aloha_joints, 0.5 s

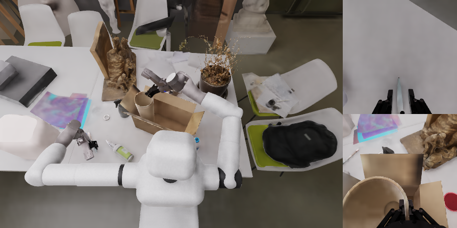R joints 95 13 -88 -71 80 48 18, 514 160 315, 21 68 -70, 94 -34 -4, 6. L joints -37 93 68 -87 39 -58 -39, 237 527 30, -11 -7 -99, -51 86 0, 28. Camera -140 2 1215, 49 0 -87, 3 -100 1
[-0.649, 1.621, 1.187, -1.523, 0.673, -1.018, -0.676, 0.40, 1.655, 0.218, -1.534, -1.237, 1.400, 0.831, 0.318, 0.08]

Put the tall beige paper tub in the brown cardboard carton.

[-0.649, 1.621, 1.187, -1.523, 0.673, -1.018, -0.676, 0.41, 1.602, 0.207, -1.553, -1.245, 1.387, 0.792, 0.284, 0.00]
